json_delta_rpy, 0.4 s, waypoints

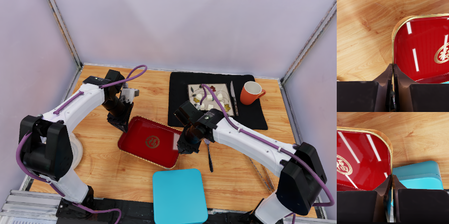R 220 -22 120, 23 20 -95, -29 -92 -26, 3. L 289 204 122, 11 -29 -95, -29 -92 25, 3. Camera -110 20 847, 56 2 -83, 8 -100 3

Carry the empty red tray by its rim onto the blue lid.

{"right": {"position": {"x": -88.9, "y": -86.0, "z": 3.5}, "rotation": {"roll": -0.2, "pitch": -0.8, "yaw": 19.1}, "grip": 0.00}, "left": {"position": {"x": -165.1, "y": -77.3, "z": 2.2}, "rotation": {"roll": -0.9, "pitch": 1.2, "yaw": 19.5}, "grip": 0.00}}
